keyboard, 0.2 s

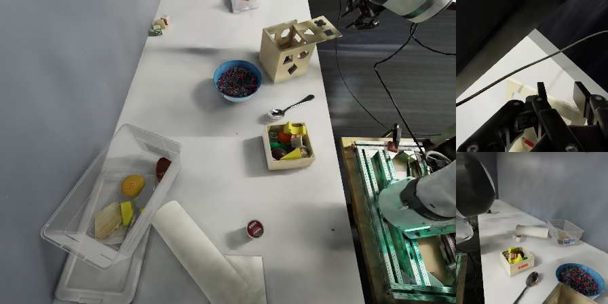R 411 463 749, -21 83 52, 47 55 -69, 36. Camera 627, -2 89 45, 100 2 0

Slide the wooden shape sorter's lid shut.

> a2 f4 s1 i2 l4 x1
